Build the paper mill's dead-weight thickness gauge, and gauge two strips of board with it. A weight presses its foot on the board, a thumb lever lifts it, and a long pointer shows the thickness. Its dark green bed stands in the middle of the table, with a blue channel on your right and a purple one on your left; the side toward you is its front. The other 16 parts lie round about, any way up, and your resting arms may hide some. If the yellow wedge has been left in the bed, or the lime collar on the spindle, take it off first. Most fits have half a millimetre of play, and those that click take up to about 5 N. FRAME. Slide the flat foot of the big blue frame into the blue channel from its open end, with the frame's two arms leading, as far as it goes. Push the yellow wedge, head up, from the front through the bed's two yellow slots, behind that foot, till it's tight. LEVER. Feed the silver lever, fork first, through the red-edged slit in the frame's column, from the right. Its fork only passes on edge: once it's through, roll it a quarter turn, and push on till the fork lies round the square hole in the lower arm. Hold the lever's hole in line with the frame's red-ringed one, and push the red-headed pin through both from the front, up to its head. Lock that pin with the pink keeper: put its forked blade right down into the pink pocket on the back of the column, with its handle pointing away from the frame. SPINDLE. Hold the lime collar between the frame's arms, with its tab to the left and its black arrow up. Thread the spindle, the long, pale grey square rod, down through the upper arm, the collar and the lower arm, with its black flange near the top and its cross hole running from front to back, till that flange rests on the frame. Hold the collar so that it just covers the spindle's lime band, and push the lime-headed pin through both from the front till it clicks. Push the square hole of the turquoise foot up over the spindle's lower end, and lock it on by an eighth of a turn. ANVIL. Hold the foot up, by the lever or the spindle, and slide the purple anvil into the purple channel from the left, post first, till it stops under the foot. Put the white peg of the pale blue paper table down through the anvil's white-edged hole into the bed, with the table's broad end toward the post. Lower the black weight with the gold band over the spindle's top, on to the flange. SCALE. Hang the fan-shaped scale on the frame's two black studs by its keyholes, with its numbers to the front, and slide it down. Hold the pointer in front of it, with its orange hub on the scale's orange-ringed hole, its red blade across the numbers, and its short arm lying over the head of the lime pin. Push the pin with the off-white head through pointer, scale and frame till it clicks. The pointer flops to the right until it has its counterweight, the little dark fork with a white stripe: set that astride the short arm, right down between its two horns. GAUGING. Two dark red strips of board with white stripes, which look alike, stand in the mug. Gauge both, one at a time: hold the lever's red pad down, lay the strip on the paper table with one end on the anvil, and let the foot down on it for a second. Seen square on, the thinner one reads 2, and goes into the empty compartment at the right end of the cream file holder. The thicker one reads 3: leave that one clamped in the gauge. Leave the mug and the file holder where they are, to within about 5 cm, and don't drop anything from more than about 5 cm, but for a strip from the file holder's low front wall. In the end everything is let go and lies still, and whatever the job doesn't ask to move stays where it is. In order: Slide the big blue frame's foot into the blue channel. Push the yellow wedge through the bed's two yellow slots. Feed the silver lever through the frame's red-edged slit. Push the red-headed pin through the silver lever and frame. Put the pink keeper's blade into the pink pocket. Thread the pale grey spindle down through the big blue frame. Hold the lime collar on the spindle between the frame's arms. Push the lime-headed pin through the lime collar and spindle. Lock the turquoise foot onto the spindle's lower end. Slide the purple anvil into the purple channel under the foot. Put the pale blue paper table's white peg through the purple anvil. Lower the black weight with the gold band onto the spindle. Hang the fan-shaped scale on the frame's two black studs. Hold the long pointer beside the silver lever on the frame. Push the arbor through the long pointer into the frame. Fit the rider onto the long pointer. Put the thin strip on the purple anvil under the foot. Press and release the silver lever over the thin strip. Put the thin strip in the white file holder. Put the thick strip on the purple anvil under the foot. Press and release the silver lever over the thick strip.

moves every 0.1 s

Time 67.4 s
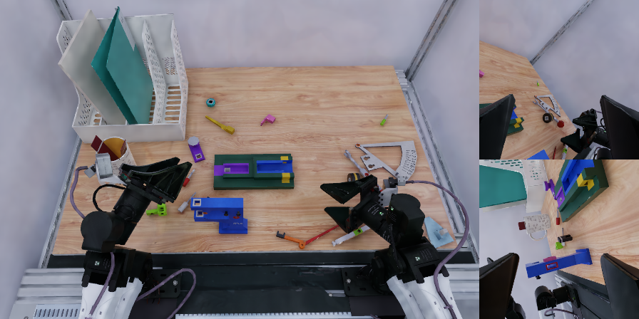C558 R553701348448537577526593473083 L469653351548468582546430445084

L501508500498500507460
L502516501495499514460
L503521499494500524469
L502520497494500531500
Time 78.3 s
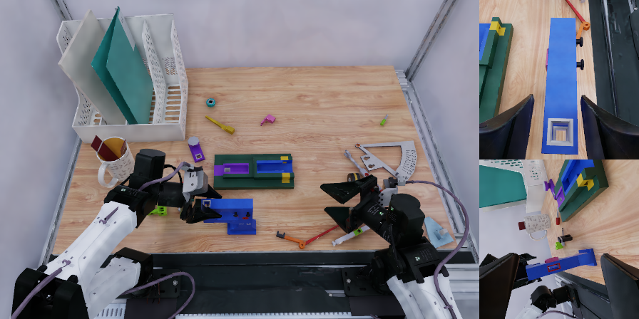C558 R553701348448537577526593473083 L491696340596529506505503400044

L503493496500502497500
L502494497
L502495497
L501496497
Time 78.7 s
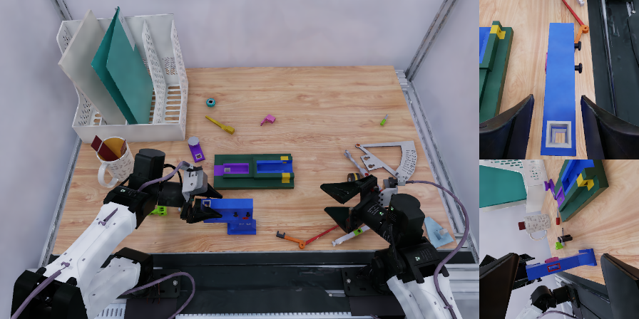C558 R553701348448537577526593473083 L492695339596528505504503400044

L501497498
L501498499
hold
hold
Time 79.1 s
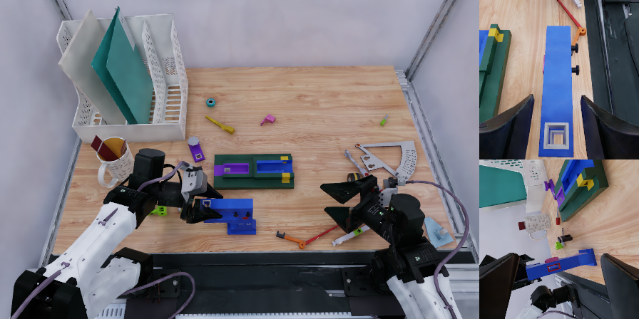C558 R553701348448537577526593473083 L492694339596527504503503400044

hold
hold
L500500500500500501460
L500500500500500501460
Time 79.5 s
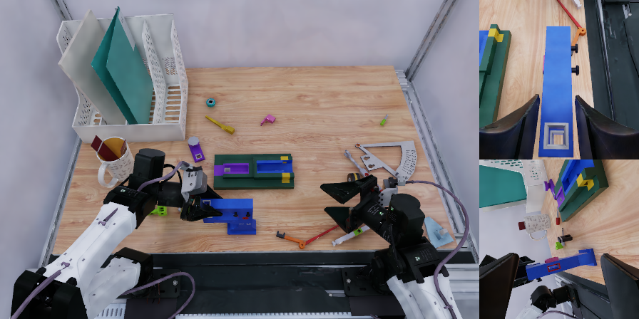C558 R553701348448537577526593473083 L492694339596527504503503400029

L500500501500500501469
L499500501500499501475
L499500501500499501475
L499500501500499501475
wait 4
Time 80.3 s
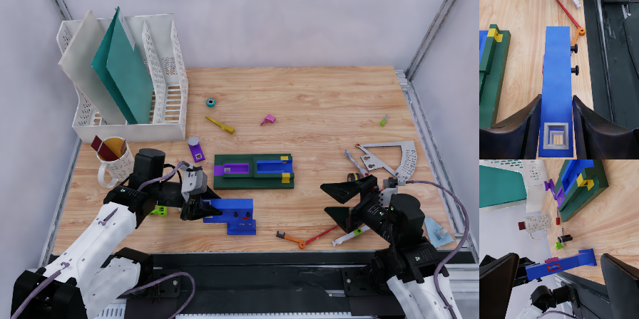C558 R553701348448537577526593473083 L492694338596527504503502400026

R501500503503499495500 L499494498498500501490
R501499505507498490500 L498487496496500501490
R501500507509497486500 L499474497497500501490
R500497508510496485500 L501462500
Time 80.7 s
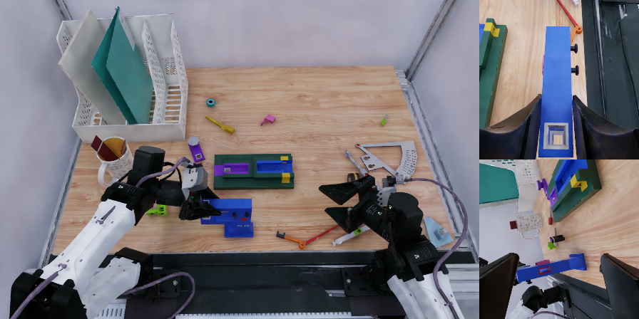C558 R553703348449540576533591475083 L491691338595530504505497400026

R500494509512496484500 L508451511503500498490
R501492510513496485500 L514447521505501498490
R501488510514496485500 L523449532504501498490
R501485511514497485500 L530452540
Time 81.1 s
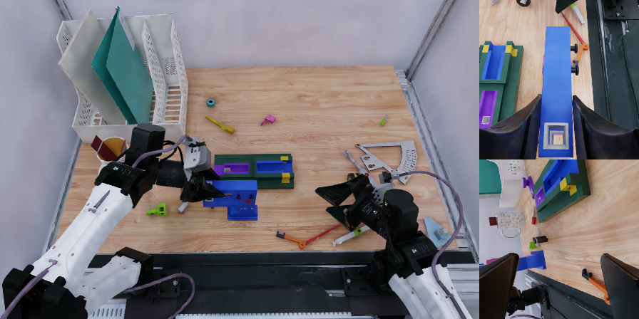C558 R553706349451543576547586481083 L495676344595531504504502400026

R501485511514496485500 L537458546502500498490
R501484512515496485500 L541462549503499498490
R503484514516497483500 L547464550507499495490
R502484514517496481500 L551466552508499494490
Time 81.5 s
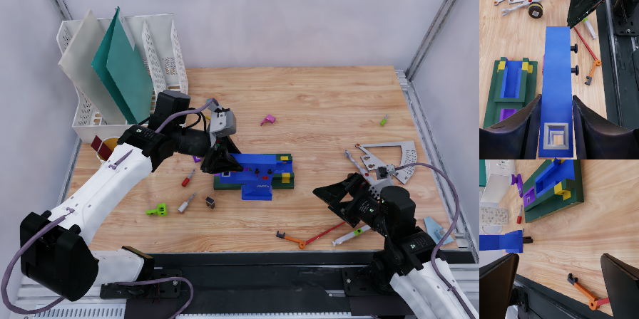C558 R554707350453544576560580490083 L507670357594534502503498400026

R502483516518494478500 L555475551508499493490
R503484518520494475500 L557481550508499492490
R505485521522493470500 L559487547509499491490
R503484522524491466500 L560491544509499490490
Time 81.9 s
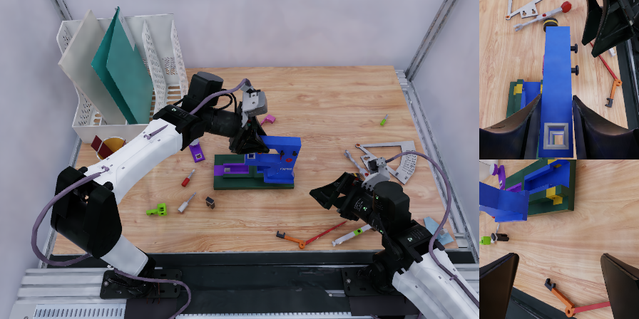C558 R554708353457546578577564505083 L522672370594534502503497400026

R503483524526489462500 L561496540509499489490
R504482527527488458500 L561499537509499489490
R504483527527487457500 L557502532509499488490
R503482528527486456500 L554503528509499488490
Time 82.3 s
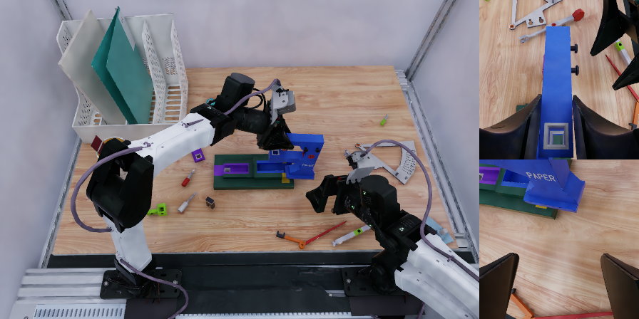C558 R555709357462548579592528528083 L538682378594534501502496400026

R502482527526486459500 L543501523509499488490
R501482526526486460500 L536498519509500488490
R500482523523488467500 L520500516509500490490
R498482521520489472500 L509501513507500491490
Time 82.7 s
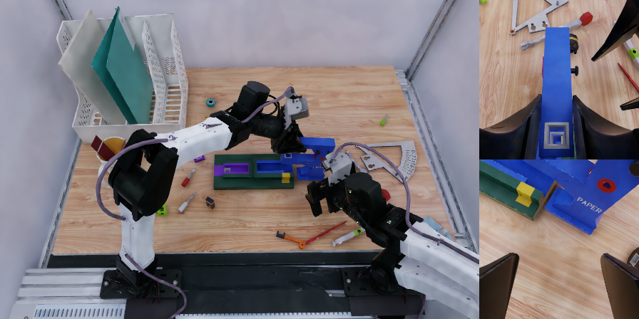C558 R555711361466548581588487545083 L546690381595532501502497400026

R497481518516493481500 L500494511507499492490
R496481515512495488500 L495492509507499492490
R496480512510498495500 L496491506506500493490
R496480510508500499500 L497488507506500493490
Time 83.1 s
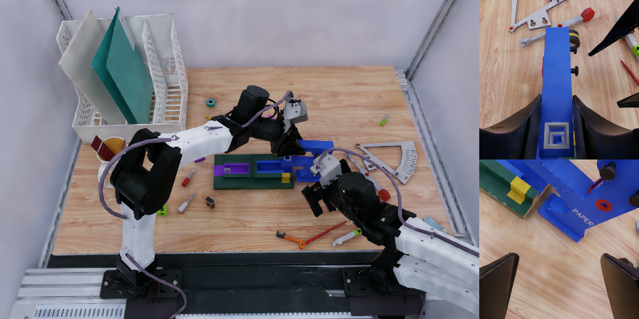C558 R556711363467547582582471549083 L546692381595532501502497400026

R496480510508500501500 L499484508506500493490
R495481509507501502500 L499484508506500493490
R495481509506501502500 L499484507506500493490
R496482508506501502500 L499484507506500493490
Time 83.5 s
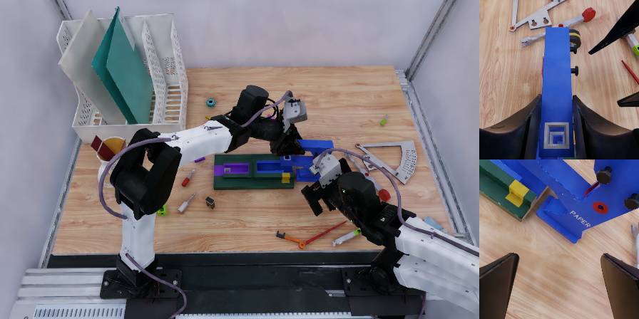C558 R555709364467546583582470549083 L546693382595532502503497400026

R496484507505501502500 L500484507506500493490
R498489505504501502500 L501484505506500493490
R499496502 L503484502505501494490
L503484500504502495490
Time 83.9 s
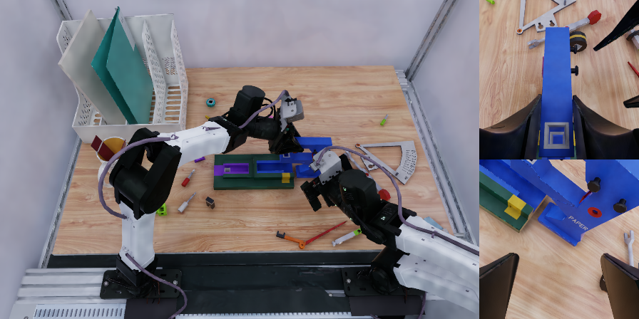C558 R554706366467542585583469547083 L545692383596529503503500400026

L503486499503501496490
L502488499502501498490
L501491499
L500494499
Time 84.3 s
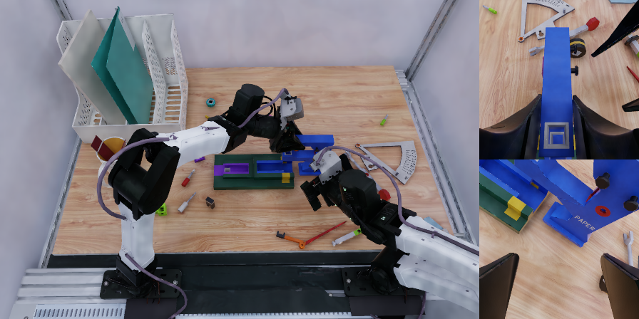C558 R554706366467541585583469547083 L546689383597526503502502400026

L500497500
R500502499
R500502499
hold
hold
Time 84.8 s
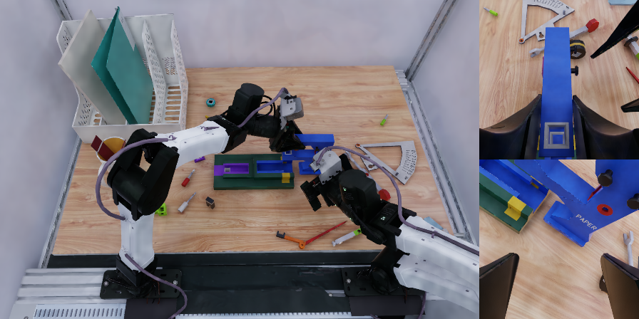C558 R554706366467541585583469547083 L546689383597526503502502400026

L497501501
L495500501501499499490
L492499502
L490498502
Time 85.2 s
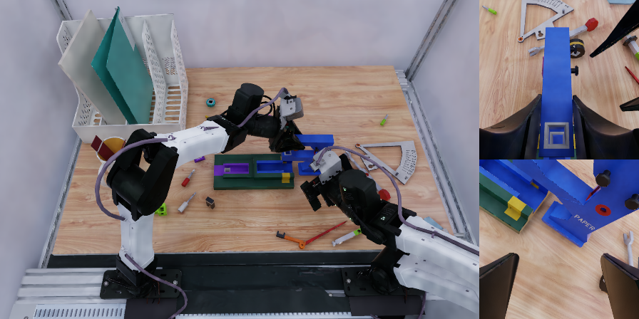C558 R554706366467541585583469547083 L545688383597526503502502400026

L487499502
L488502501
L491505500
L494506499
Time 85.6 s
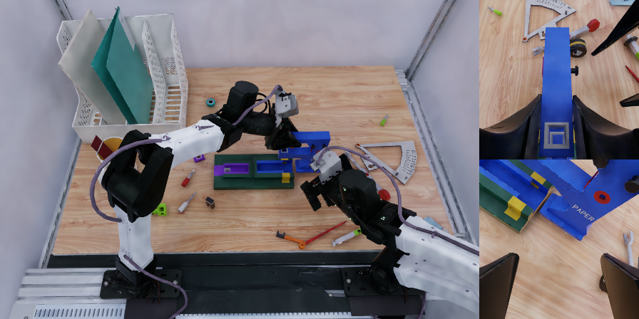C558 R554706366467541585583469547083 L543687384597525504503502400026

L496507499
L496507499
L496507499
L497506500
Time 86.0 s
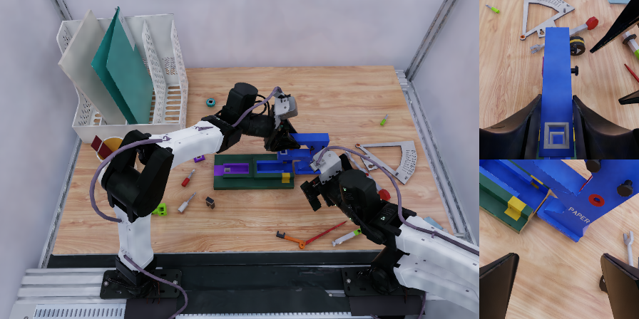C558 R554706366467541585583469547083 L542688383597526503503501400026

L498502501
L500498502
L500498501
hold
